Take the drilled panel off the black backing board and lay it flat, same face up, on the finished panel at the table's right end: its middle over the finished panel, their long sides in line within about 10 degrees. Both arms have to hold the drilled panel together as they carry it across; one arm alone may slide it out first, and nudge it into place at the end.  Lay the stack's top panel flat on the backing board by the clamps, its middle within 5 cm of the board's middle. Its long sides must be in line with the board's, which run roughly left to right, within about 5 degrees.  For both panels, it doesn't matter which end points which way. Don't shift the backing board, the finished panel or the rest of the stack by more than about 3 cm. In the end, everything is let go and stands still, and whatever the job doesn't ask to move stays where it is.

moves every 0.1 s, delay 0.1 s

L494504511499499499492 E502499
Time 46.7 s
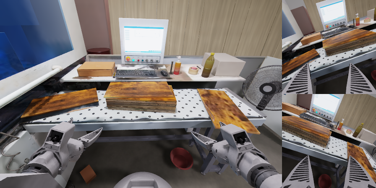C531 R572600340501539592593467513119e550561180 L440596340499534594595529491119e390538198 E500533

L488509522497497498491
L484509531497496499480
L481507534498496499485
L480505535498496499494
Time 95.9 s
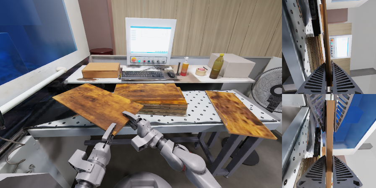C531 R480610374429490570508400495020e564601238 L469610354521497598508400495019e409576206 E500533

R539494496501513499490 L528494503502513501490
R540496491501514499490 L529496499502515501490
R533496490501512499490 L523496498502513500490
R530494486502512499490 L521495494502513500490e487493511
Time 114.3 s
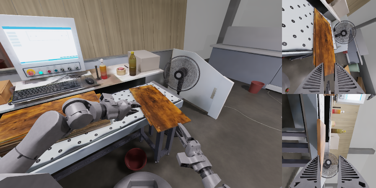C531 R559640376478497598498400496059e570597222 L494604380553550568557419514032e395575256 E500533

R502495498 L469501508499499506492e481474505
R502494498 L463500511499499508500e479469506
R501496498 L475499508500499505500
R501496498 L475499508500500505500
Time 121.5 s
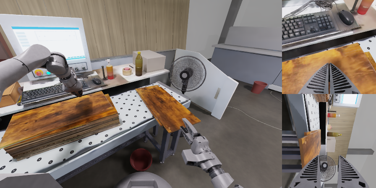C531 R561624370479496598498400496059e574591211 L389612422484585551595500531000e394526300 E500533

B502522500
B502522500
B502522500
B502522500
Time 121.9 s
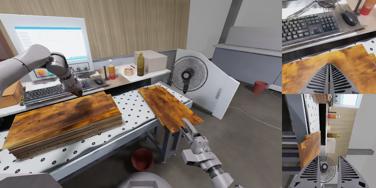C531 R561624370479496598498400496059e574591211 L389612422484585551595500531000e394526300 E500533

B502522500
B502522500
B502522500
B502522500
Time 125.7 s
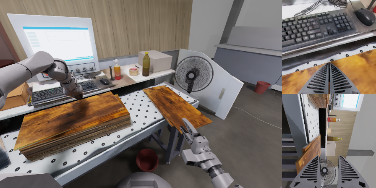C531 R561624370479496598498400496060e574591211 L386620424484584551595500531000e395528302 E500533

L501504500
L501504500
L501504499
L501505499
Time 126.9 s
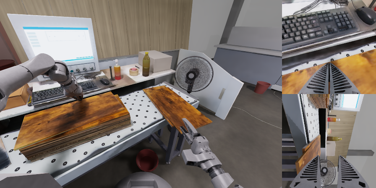C531 R561624370479496598498400496060e574591211 L386622424484584551595500531000e396529302 E500533

L499497501
L498494503
L495495510
L493497515
L497496511
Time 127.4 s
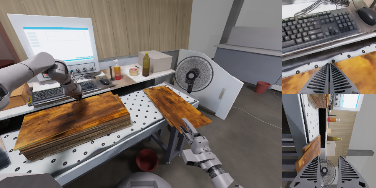C531 R561624370479496598498400496060e574591211 L383622427483585550595501531000e398527305 E500533

L499496511
L496500511
L496499511
L500497508
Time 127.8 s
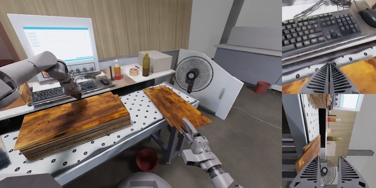C531 R561624370479496598498400496060e574591211 L381622430483585550595501531000e402524309 E500533

L501500505
L501503503
L500504502
L500505502
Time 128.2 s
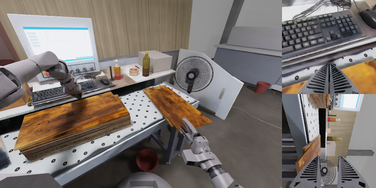C531 R561624370479496598498400496060e574591211 L381622431484585551595500531000e404524311 E500533

L500506501
L501506501
L501505501
L500503501
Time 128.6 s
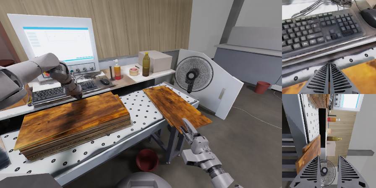C531 R561624370479496598498400496060e574591211 L381624431484585551595500531000e405524311 E500533

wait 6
B496500500
B492497500
B487494500
B484492500
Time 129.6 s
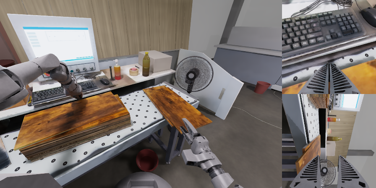C531 R561624370479496598498400496060e574591210 L381625431484584551595500531000e406524311 E500533

B482491500
B481490500
L501501498 B481490500
L502501498 B480490500
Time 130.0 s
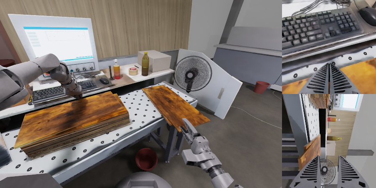C531 R561624370479496598498400496060e574591211 L381624432483584552595500531000e405524312 E500533

L502502498 B480489500
L501502497 B480489500
L501502497 B480489500
L501503497 B480489500
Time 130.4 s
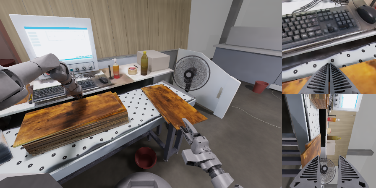C531 R561624370479496598498400496060e574591211 L381624432483584552595500531000e405524312 E500533

L501503497 B481489500
L501503497 B481489500
L502503496 B481489500
L502503496 B481489500
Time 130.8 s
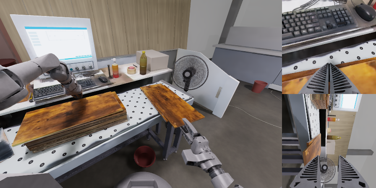C531 R561624370479496598498400496060e574591211 L381624432483584552595500531000e405524312 E500533

L501503497 B481489500
L500503497 B481489500
L499503497 B481489500
L499503497 B481489500
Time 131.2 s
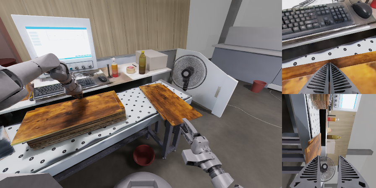C531 R561624370479496598498400496060e574591211 L382624432484584552595499530000e405524312 E500533

L499503497 B481489500
L499503497 B481489500
L499503497 B481489500
L499503497 B481489500
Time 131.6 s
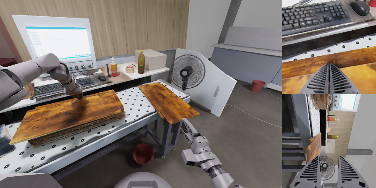C531 R561623370479496598498400496060e574591211 L381623432484584552595499531000e405524312 E500533

L500505496 B481489499
L500504497 B479488499
L500504497 B481488500
L500504496 B484490500
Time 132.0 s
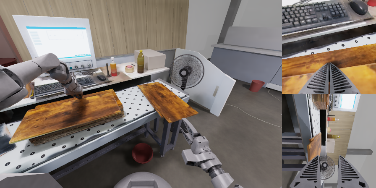C531 R561624370479496598498400496060e574591211 L381623433484584552595499531000e405524312 E500533

L500506495 B489493499
L500505496 B493496499
L499505496
L499505496
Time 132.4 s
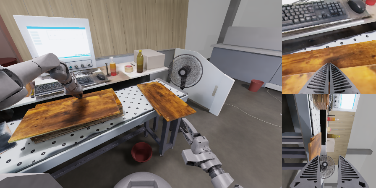C531 R561623370479496598498400496060e574591211 L382623433484584552595499530000e405524312 E500533

L499505496
L499505496
L499491497
L498477498
L499465492504496497507
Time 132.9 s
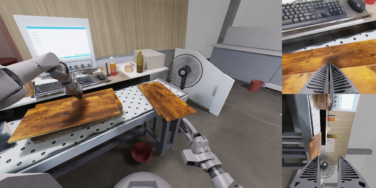C531 R561624370479496598498400496060e574591211 L382621431485585550596500530000e402525308 E500533

L498457489510492494507
L492480475511491494508
L492498469511489493507
L493507466511489493508
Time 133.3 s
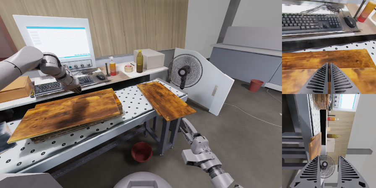C531 R561624370479496598498400496060e574591211 L386607427489577563590482538007e389529292 E500533

L494507466511489492506
L496506466511488492508
L498505467511489492506e486501451
L501505468512490491509e490497457
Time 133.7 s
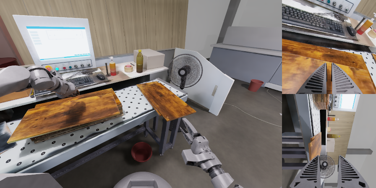C531 R561624370479496598498400496060e574591211 L386604417487564575581463546016e381531271 E500533

L504516464510490490506
L504518462509490491508
L503509466511490491506
L505514464510490491509
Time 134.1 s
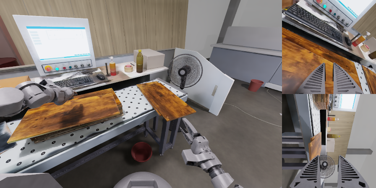C531 R561624370479496598498400496060e574591211 L389601408484551585568443547026e379530258 E500533

L506520459510489489506e497538465
L506519458510489488508e498557459
L503514462511488487506
L502503469512488488509
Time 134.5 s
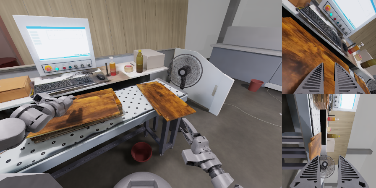C531 R561624370479496598498400496060e574591211 L392605394479539590553427544035e380541246 E500533

L504497472513488488507
L504494473514489488509e515545474
L504493474514489489506e519546473
L503496472514489488508
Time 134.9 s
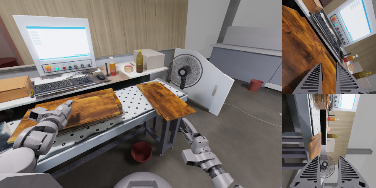C531 R561624370479496598498400496060e574591211 L395605383470526592536414536045e385558236 E500533

L502493474514488488506
L501492473514488489508
L501491474515489489506
L501493476513489489509
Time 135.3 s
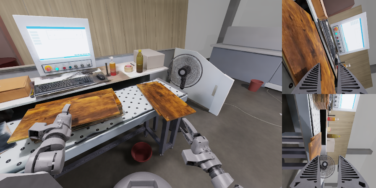C531 R561624370479496598498400496060e574591211 L398602373460513591518404521054e395573229 E500533

L500496478511490491507
L499494483509492493500
L497497490505495496500e520514487
L497497492504496497505e519512487
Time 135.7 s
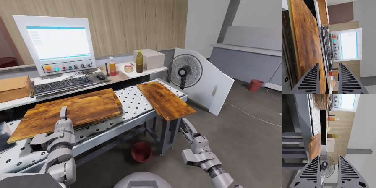C531 R561624370479496598498400496060e574591211 L399601367453506588507401511060e405582224 E500533

L498499490504496497505
L498499490504496497500
L498500492504497497500
L498501492503497498500
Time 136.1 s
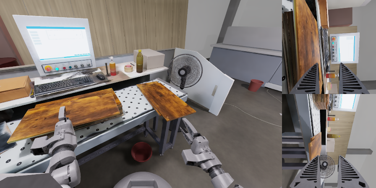C531 R561624370479496598498400496060e574591211 L400600364450503586503400505064e411585220 E500533

L498501493502497498500e515507491
L498499493502497498500e516507491
L498499493503497498500
L497499495502498499500
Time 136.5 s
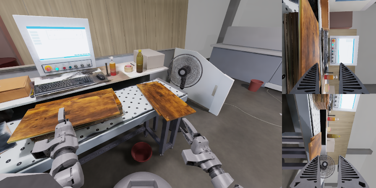C531 R561624370479496598498400496060e574591211 L400600362447501585501400501064e415587218 E500533

L498502497
L498501498
L498500499
L498499499
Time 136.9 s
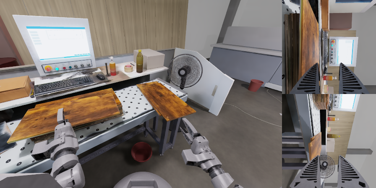C531 R561624370479496598498400496060e574591211 L400600361447501584500400501064e417588217 E500533

L498499499
L498499499
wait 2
B499495499
B499490499
B498486499
B498482500
B498480500
B499479499
B499479499
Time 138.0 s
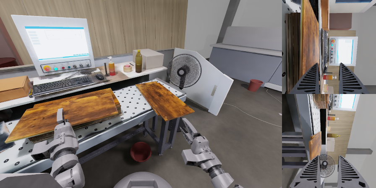C531 R561624370479496598498400496060e574591211 L400600361446501584500400501064e416588217 E500533

B499479499
B499479499
B499479499
B499483499
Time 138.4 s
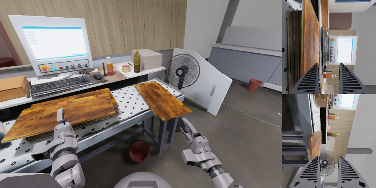C531 R561624370479496598498400496060e574591211 L400600361446501584500400501064e416588217 E500533

B499488500
B499492500
hold
hold
